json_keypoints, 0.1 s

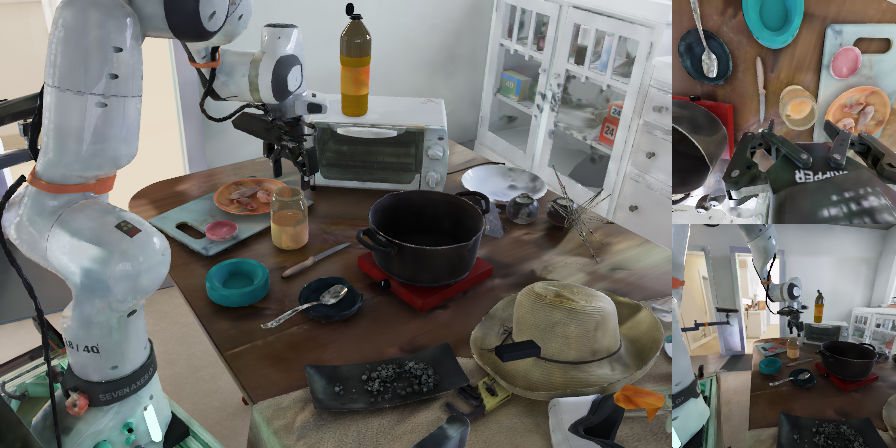R 557 213 153, 3 -1 -100, 2 100 -1, 89. Camera -273 -697 763, 63 59 -50, 68 -73 0
{"arm": {"points": [553.7, 214.5, 272.8, 555.8, 159.1, 153.4, 557.5, 267.6, 152.4]}}

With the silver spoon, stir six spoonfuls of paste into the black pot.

{"arm": {"points": [480.2, 149.5, 288.0, 478.1, 94.3, 168.4, 481.8, 202.8, 167.6]}}
